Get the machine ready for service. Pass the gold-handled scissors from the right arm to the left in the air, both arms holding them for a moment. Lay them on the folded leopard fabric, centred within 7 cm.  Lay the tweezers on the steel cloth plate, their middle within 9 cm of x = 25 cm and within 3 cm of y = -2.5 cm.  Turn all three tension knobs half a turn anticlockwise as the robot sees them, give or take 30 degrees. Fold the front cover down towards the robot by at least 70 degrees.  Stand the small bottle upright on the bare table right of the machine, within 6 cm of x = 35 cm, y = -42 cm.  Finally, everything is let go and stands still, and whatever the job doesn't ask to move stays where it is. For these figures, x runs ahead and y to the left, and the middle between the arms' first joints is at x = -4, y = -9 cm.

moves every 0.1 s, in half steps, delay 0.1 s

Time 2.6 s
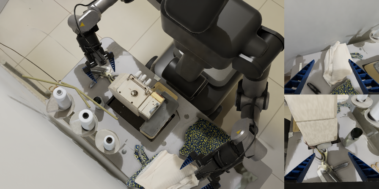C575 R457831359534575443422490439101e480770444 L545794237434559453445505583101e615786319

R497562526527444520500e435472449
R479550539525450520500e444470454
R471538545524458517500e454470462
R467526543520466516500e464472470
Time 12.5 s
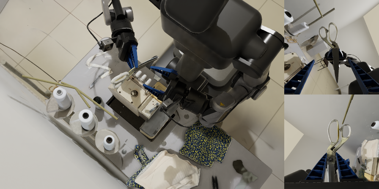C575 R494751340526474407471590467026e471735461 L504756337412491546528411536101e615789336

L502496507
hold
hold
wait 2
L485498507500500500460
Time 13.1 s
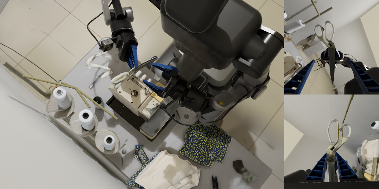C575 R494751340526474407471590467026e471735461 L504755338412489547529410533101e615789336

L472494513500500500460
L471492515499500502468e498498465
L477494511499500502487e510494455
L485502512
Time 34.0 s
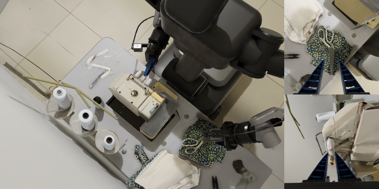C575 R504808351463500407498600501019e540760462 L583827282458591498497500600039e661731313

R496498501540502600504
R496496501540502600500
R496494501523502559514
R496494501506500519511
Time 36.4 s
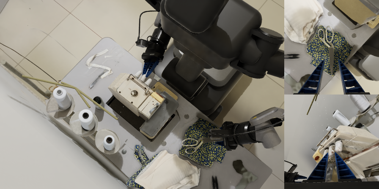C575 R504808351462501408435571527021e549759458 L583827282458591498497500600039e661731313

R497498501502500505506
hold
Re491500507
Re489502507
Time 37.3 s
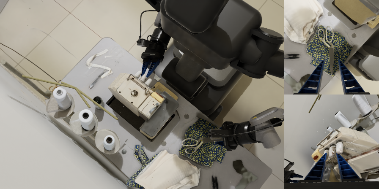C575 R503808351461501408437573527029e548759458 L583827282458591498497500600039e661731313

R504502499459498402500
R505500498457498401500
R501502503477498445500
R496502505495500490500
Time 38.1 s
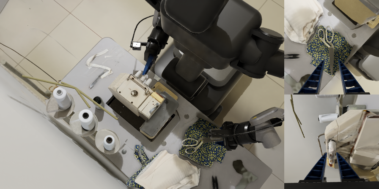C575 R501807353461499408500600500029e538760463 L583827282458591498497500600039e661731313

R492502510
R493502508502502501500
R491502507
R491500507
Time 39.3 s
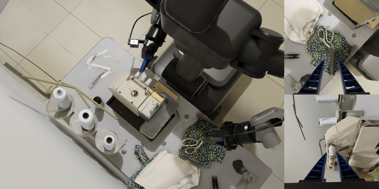C575 R498807356459500409506600497029e536759464 L583827282458591498497500600039e661731313

R504502499454498403500
R504502499454498403500
R503502499474498444483
R505502498493498483483
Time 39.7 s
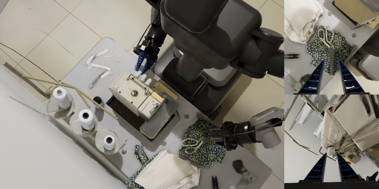C575 R497808356458499409565569469026e529761466 L583827282458591498497500600039e661731313

R502502501520500539490e529494498
R500502500540500585493
R499502502546500597493
R499502502546502597493
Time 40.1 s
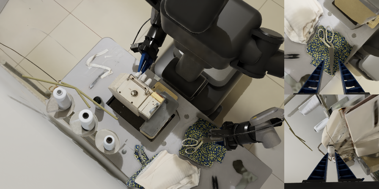C575 R498808356459499409535592484019e533760465 L583827282458591498497500600039e661731313

R497500503546502597504
R497500503546502597500
R495498502545502599500
R495498502543502599500
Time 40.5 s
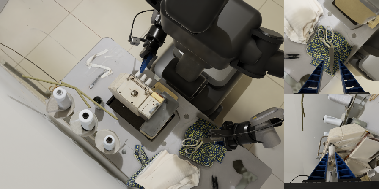C575 R498808356460501409462591518019e543758462 L583827282458591498497500600039e661731313

R495496502524502558514
R496494501507502517511
R497496501482500462506
R497500501462500416500
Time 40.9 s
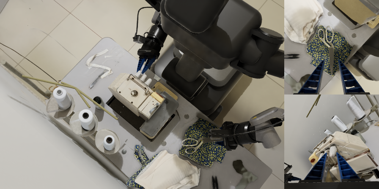C575 R498808356458500409438573529029e548758459 L583827282458591498497500600039e661731313

R503502499456498405500
R505502498456498403500
R504502499454498403500
R505500498454498403500
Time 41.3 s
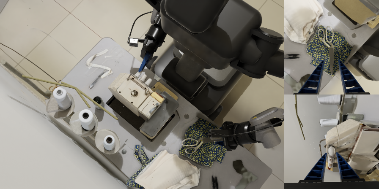C575 R497807356458500409504600498029e539759463 L583827282458591498497500600039e661731313

R505502498456498403500
R504502499454498403500
R504502499474498444483
R505502498493498485483
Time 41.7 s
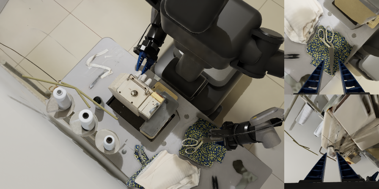C575 R497808356458499409565570469025e530760466 L583827282458591498497500600039e661731313

R500502500518500538491
R500502500540500583493
R500502500546500597493
R499502502546500597493
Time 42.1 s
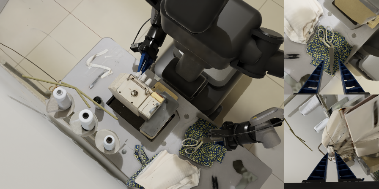C575 R498808356459499409535592484020e533760465 L583827282458591498497500600039e661731313

R497502501546502597490
R497500501546502597490e562492476
R497500501546502597504
R497498501545502599500
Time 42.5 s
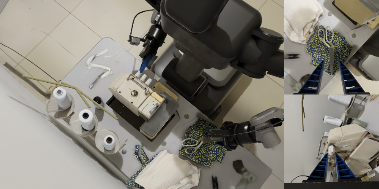C575 R498808356459501409462591518019e544758461 L583827282458591498497500600039e661731313

R497498501526502558514
R497496501507502517510
R497498501501500504506e489500507
Re486500510
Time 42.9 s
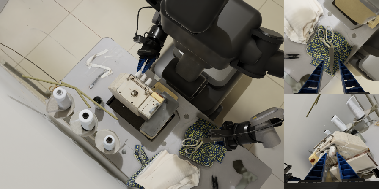C575 R498808356458501409433568531029e550758458 L583827282458591498497500600039e661731313

hold
hold
hold
hold
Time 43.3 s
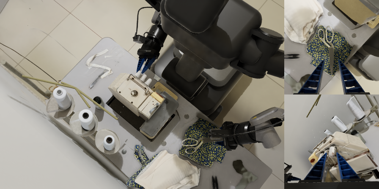C575 R498808356459500409433568531029e549758459 L583827282458591498497500600039e661731313

R504500512508496501500
R509500522516494502500
R513500528518492502500
R513500530518492502500
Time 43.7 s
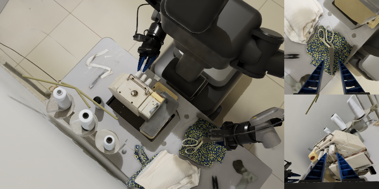C575 R499808358461507408432565533029e548754462 L583827282458591498497500600039e661731313

R497510520520492503489
R484518509524492504489
R480518503524490504493
R487506502512494502500
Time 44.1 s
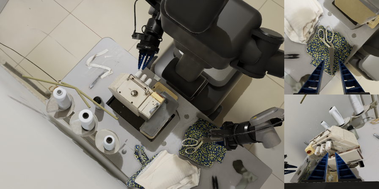C575 R499811362467521408429558539019e544749467 L583827282458591498497500600039e661731313

R487508502514494503490
R482518502520492503490
R478516501522488504495
R485506499514492503500
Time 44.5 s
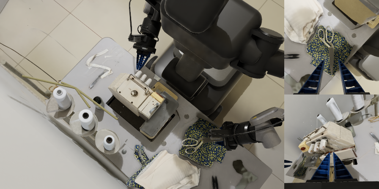C575 R496815363471533410426552543008e538747471 L583827282458591498497500600039e661731313

R486506497511492504500
R482514498518492504500
R481514495518490504500
R486506493514492503500
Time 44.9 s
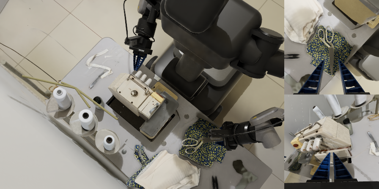C575 R493818363475543413423545545008e529747473 L583827282458591498497500600039e661731313

R488508493512494502492
R491508490512494502492
R491508490512494502500
R491504490510494502500
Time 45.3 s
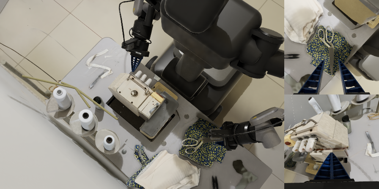C575 R490821362478552418420539546000e519748474 L583827282458591498497500600039e661731313

R492504493508494501500
R494504494508494501500
R496504494506496500500
R496502492504496499500
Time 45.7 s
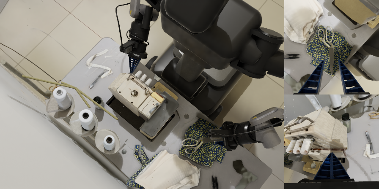C575 R488822361480557421419535546000e511748474 L583827282458591498497500600039e661731313

R496504494504496499500
R496502494506496502500
R496502494506498502500
R498502493504496499500
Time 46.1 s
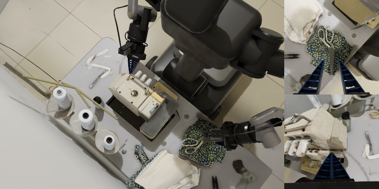C575 R487824361481561423418533546000e506749473 L583827282458591498497500600039e661731313

R498504495504496499500
R495502496506496502500
R498502495
R498502495504496499500
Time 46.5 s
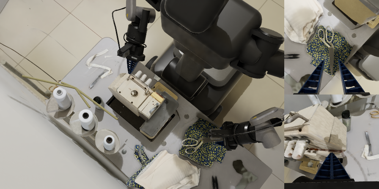C575 R486824360482563425417531546000e502750472 L583827282458591498497500600039e661731313

R497506497506496500500
R496502494506496502500
R496502494504498499500
R498502495504498499500
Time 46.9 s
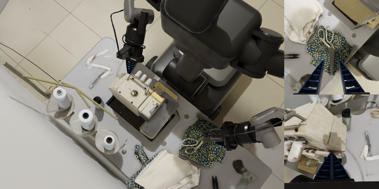C575 R485826359483567427416529546000e498750471 L583827282458591498497500600039e661731313

hold
R501498496
hold
hold
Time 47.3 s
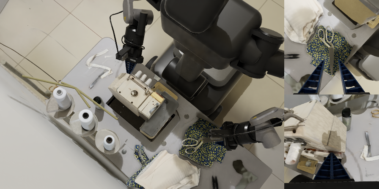C575 R484826359484568428416528546000e496751470 L583827282458591498497500600039e661731313

hold
R501502498
R501504496
R499506496
R499506497
R498508499
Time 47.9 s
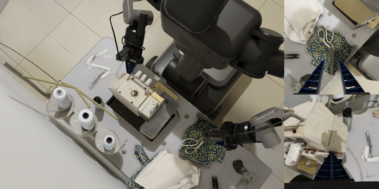C575 R485826358484568428416528545000e495752469 L583827282458591498497500600039e661731313

R500508500
R500508500
R500510500
R500500500
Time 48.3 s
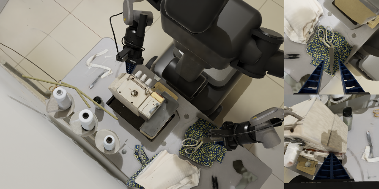C575 R484827358484567428415529545000e496752469 L583827282458591498497500600039e661731313

R500500500
hold
hold
R502506505
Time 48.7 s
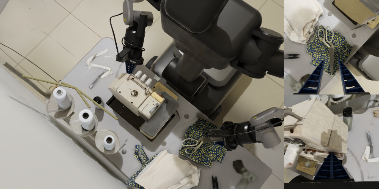C575 R484827358484568428416528545000e496753469 L583827282458591498497500600039e661731313

R504510508
R510510512
R514510520
R520510528
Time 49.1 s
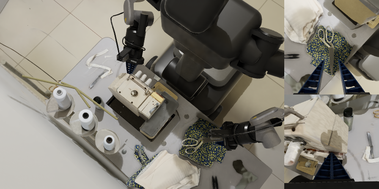C575 R485827358484566427415528544000e497752470 L583827282458591498497500600039e661731313

R522510533
R523512536
R521510535
R512504519
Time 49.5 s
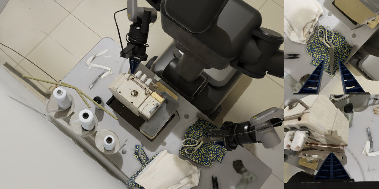C575 R490828363484567428415529545000e502749472 L583827282458591498497500600039e661731313

R509508516
R511512517
R515516523
R515516524
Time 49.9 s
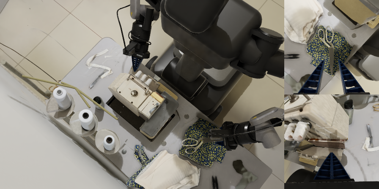C575 R492829366484567428415529545000e507747474 L583827282458591498497500600039e661731313

R516518525
R515516523
R512518519
R511522517
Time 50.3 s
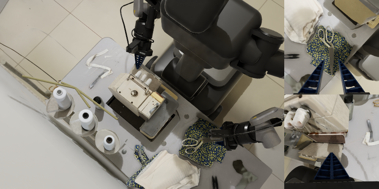C575 R496832370484567428416529545000e512746475 L583827282458591498497500600039e661731313

R512524519
R514524520
R515524518
R512520515
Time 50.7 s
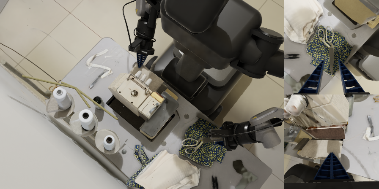C575 R498836373484567428415528545000e515745475 L583827282458591498497500600039e661731313

R473482528
R438446543
R413430545499498504521
R410432542499498502521
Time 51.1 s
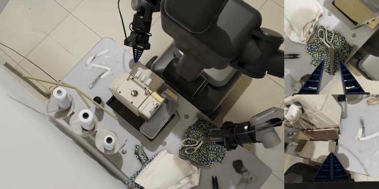C575 R491831380484567428416530546003e511737477 L583827282458591498497500600039e661731313

R404434529501498503536
R401434520503498503524
R442462509501498503512
R484490503
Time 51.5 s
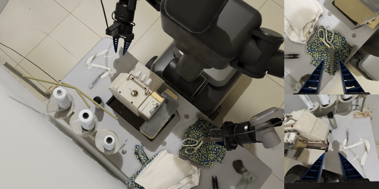C575 R473818385484567428416529545041e499722478 L583827282458591498497500600039e661731313

hold
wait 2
R493502502501502503500e502502501
R473510503502506505500e500512500
R450518503505510508500e496526499
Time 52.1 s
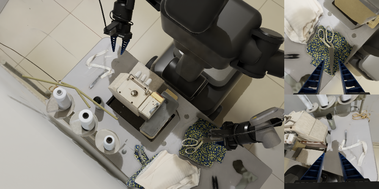C575 R470818385483568428416527546041e498721478 L583827282458591498497500600039e661731313

R428528504508514513500e493540495
R414534503512518515500e494556494
R403540503514522516500e489566490
R403542499513522511500e483574481
